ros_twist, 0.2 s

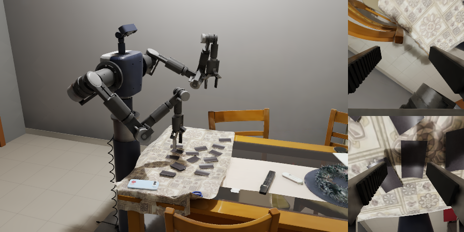R 365 -21 44, -1 1 -100, -18 -98 -1, 63. L 462 382 309, -5 -1 -100, -67 -74 4, 75. Camera 950 -1673 869, -32 88 -34, 94 35 0

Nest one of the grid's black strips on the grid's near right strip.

right_twist: {linear: {x: -0.001, y: -0.024, z: -0.034}, angular: {x: -0.02, y: -0.03, z: -0.05}}
right_gripper: {position: 0.065}
left_twist: {linear: {x: 0.000, y: 0.000, z: 0.000}, angular: {x: 0.00, y: 0.00, z: 0.00}}
left_gripper: {position: 0.075}
